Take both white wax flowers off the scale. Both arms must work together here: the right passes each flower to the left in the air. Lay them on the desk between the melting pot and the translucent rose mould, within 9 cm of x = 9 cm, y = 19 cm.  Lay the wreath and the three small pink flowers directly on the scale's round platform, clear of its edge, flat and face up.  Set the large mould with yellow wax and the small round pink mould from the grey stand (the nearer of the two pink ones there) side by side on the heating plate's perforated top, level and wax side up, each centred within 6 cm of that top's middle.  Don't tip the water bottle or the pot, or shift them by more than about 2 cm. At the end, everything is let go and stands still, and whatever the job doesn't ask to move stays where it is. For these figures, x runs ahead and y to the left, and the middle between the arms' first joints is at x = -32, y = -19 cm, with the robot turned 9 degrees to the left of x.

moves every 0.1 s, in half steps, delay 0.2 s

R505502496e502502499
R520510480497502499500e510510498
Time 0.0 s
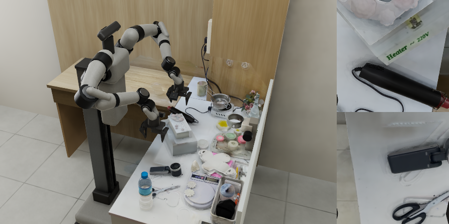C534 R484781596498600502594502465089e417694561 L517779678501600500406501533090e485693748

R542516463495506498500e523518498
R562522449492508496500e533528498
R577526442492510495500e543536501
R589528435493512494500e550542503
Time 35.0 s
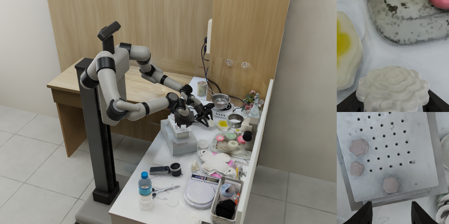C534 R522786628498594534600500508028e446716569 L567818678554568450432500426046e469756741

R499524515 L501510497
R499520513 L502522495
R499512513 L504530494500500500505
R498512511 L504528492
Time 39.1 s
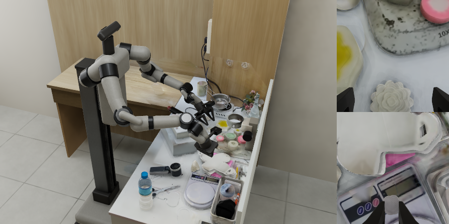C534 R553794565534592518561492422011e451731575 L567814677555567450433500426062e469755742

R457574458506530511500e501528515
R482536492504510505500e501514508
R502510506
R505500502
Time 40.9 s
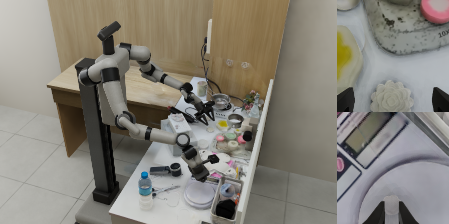C534 R544812553531594515542501409011e452738579 L567814677555567450433500426062e469755742

R494526502
R494524502
R496520501
R498514501
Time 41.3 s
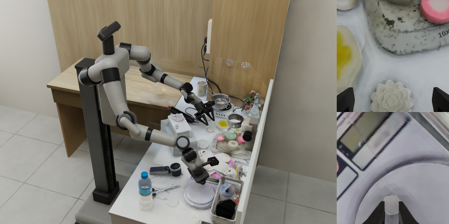C534 R544816553531594515542501409011e453739581 L567814677555567450433500426062e469755742

R498512501
R497510499498502501515
R497508499498502501515
R496494500500502500509
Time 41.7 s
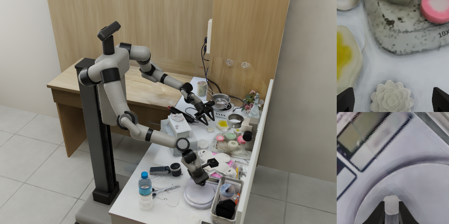C534 R544817553531594515542500409016e454739581 L567814677555567450433500426062e469755742

R496482500
R493476498501502502505
R492476495501502502505
R492474496501500502508
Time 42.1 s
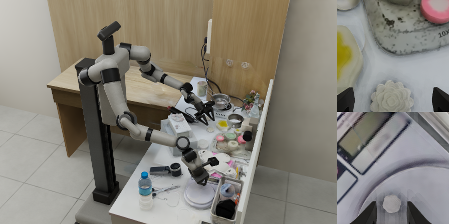C534 R545815554532594514542499409026e453739581 L567814677555567450433500426062e469755742

R492474495501500502506
R490476495
R492472495
R495482498
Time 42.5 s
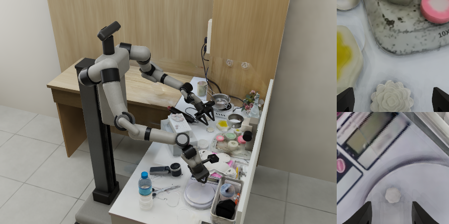C534 R544810554532594514542500409033e451738579 L567814677555567450433500426062e469755742

R495492498
R493500498
R493502498
R493504498
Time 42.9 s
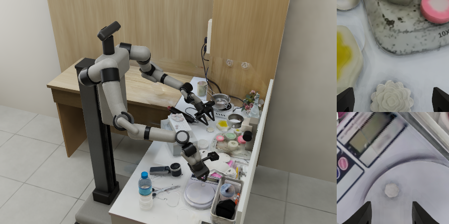C534 R544807553532594514542499409033e450738577 L567814677555567450433500426062e469755742

R493504498
R496502500
hold
hold
hold
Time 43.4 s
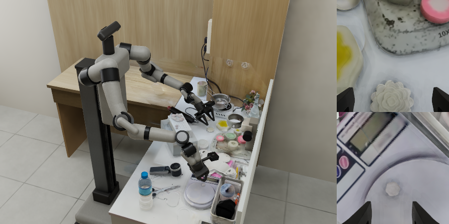C534 R544807554532594515542500409033e449737577 L567814677555567450433500426062e469755742

R507490506499496498500e499496498
R524464530495482493500e499486492
R544430567491464488500e499472485
R557402609488444485500e500458483
R544394642488432485500e499448479
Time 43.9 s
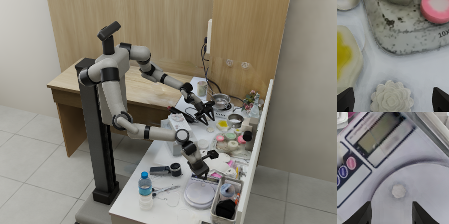C534 R546803560532594516552497415033e449734576 L567814677555567450433500426062e469755742

R509408669490424489500e491442476
R464430681492420495500e486438473
R421452680494422502500e482436475
R387468663497428510500e479438478
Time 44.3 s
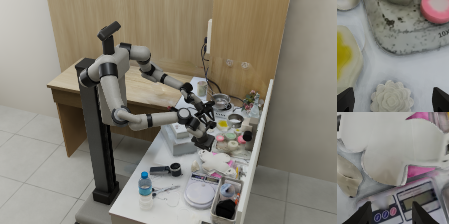C534 R548786595527593526587488453033e448725571 L567814677555567450433500426062e469755742

R370480639499436513500e479444482
R372486609500446513500e477452485
R393492575502460512500e481462490
R436492541503478508500e489476493
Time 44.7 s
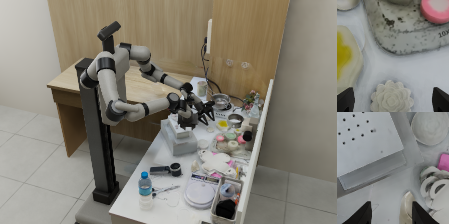C534 R522782626504594533600497498033e444715568 L567814677555567450433500426062e469755742

R478492515501490502500e495488498
R498496501
R504496500
R503498501
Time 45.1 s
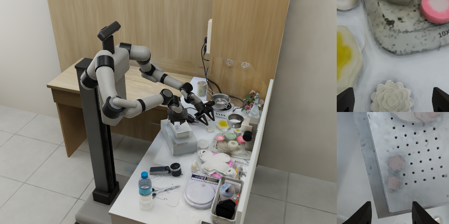C534 R513781631497594534600501507033e442711567 L567814677555567450433500426062e469755742

R503498503
R505498502
R503498501
hold
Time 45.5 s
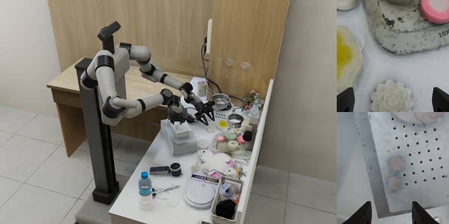C534 R513781631496594534600501508033e442711567 L567814677555567450433500426062e469755742

hold
R503510503
R501520508
R499530513502500499492
R496532518502500499492
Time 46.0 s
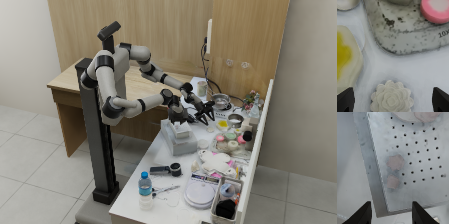C534 R514782631497594533600500508033e442711567 L567814677555567450433500426062e469755742

R497534516503500501494
R499532515
R498526511
R496520512
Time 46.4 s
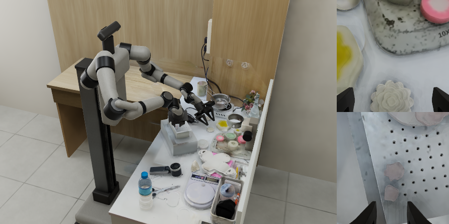C534 R514788633497594534600500508025e443714568 L567814677555567450433500426062e469755742

R497514510
R499512509
R497510510500500500494
R498508507500500500494
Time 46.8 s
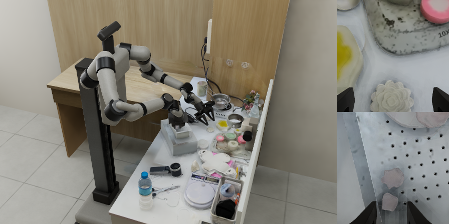C534 R514790634497594534600500508025e444716569 L567814677555567450433500426062e469755742

R498506505500500500487
R499506503500502500490
R498506505500502500495
R497506503
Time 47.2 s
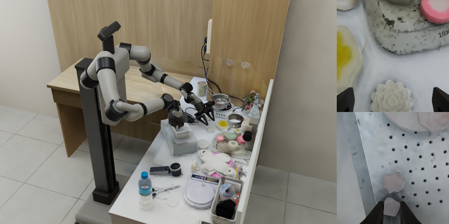C534 R514790634498594534600499509011e444716569 L567814677555567450433500426062e469755742

R495506504
R494506502
R496494501
R496482501
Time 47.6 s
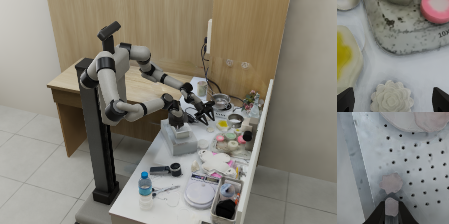C534 R514790634498594534600499508011e444716569 L567814677555567450433500426062e469755742

R497472499
R499464498
R504460492
R505460492
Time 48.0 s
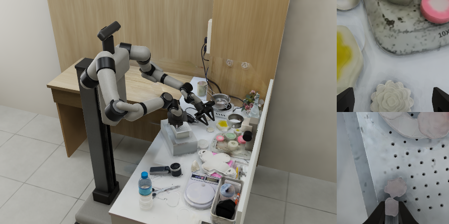C534 R513788636497594534600500508011e444715569 L567814677555567450433500426062e469755742

R508460493
R506460493
R505472492
R505482492
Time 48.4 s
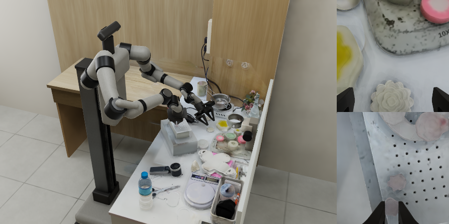C534 R513783635497594534600500508011e444713568 L567814677555567450433500426062e469755742

R504490492
R504490494
R504490494
R505492496
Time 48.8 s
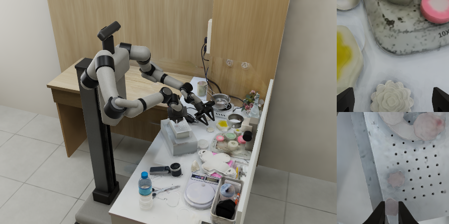C534 R513781635497594534600500508011e444712568 L567814677555567450433500426062e469755742

R501496497
hold
hold
hold
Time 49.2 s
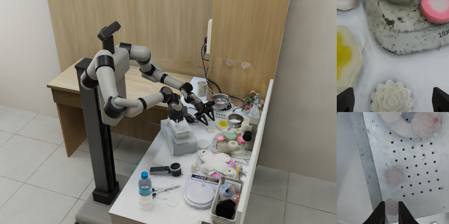C534 R514780634498594534600500508011e444712568 L567814677555567450433500426062e469755742

hold
R514500491502504499500e500504500
R548506463500518496500e503514501
R591514422501538491500e505530502
R614532381503558490500e507546506
R619544348503570490500e507556508
R597560317504578494500e504564511
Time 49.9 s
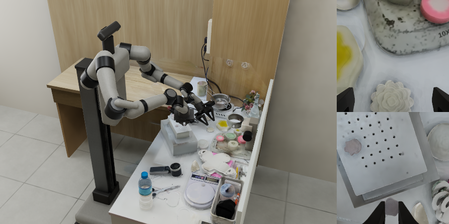C534 R530780619512594533598493484011e444715568 L567814677555567450433500426062e469755742

R563578300506582500500e500568513
R521598296507584506500e497566514
R479612316506578511500e495562515
R452612351507566512500e492556514
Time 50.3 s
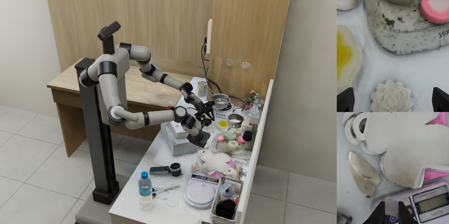C534 R546791577531592524572493431011e445726570 L567814677555567450433500426062e469755742

R446596394507550512500e492544514
R460566442503530509500e495530510
R484532485500510504500e498516507
R500512506
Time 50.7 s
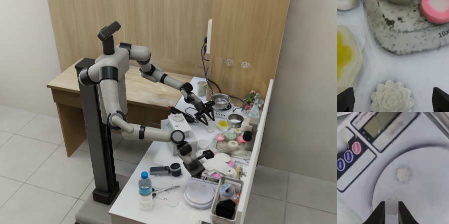C534 R536808552531594515542501409011e443733571 L567814677555567450433500426062e469755742

R502506506
R501504502
R503504501
R502504499
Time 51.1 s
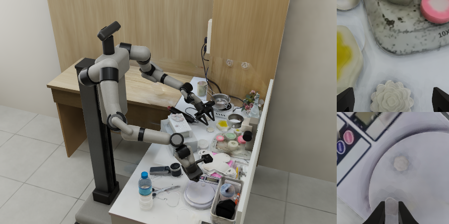C534 R536809552531594515542501409011e443735572 L567814677555567450433500426062e469755742

R503504501
hold
hold
hold
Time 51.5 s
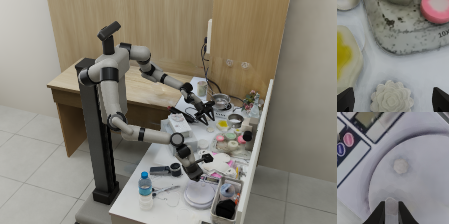C534 R537809553531594515542500409011e444735572 L567814677555567450433500426062e469755742

hold
R498510501
R496518500
R496526501
R496528501
R496526501
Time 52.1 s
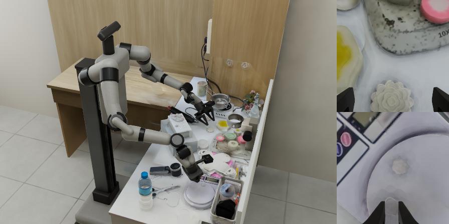C534 R537812552531594514542500409011e444736573 L567814677555567450433500426062e469755742

R496524501
R496520501
R499518503
R501512502
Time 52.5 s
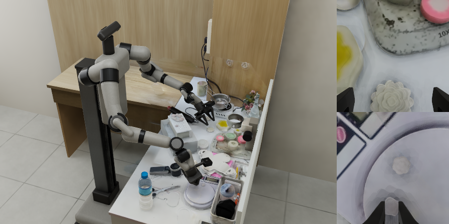C534 R536816552531594514542500409011e444737574 L567814677555567450433500426062e469755742

R499510503
R498508501502500499513
R498506501502500499513
R498494501500500500510
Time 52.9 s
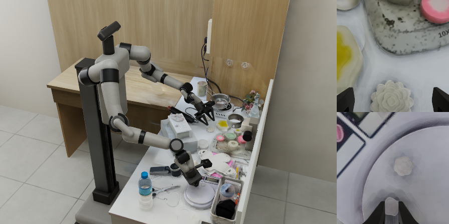C534 R536818552531594515542500409014e445738575 L567814677555567450433500426062e469755742

R501480502
R498472501500500500507
R493472498501500502506
R494472496501500502509
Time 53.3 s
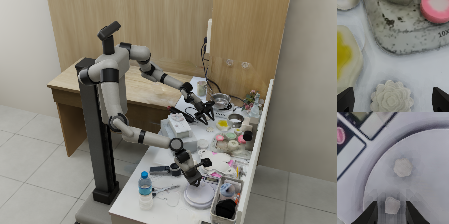C534 R536815553532594514542500409025e444738574 L567814677555567450433500426062e469755742

R496470495501500502507
R497466499
R496466500
R496480500
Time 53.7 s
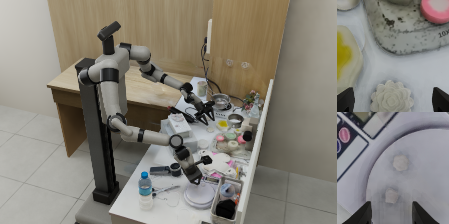C534 R536810552532594514542499409033e443736572 L567814677555567450433500426062e469755742

R495492498
R494500502
R494500502
R494500502
